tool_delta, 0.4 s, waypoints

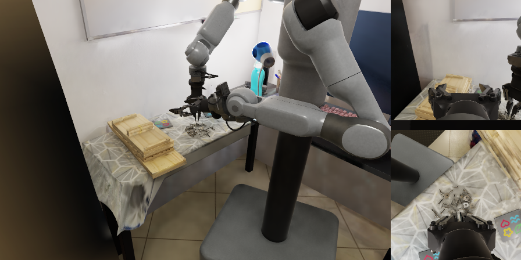R 9 627 1153, 2 100 -2, -100 2 -1, 10. L -64 471 977, -76 29 58, 60 -3 80, 89. Camera 682, 0 51 86, 100 0 0

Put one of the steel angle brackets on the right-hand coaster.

R508515500498497484499
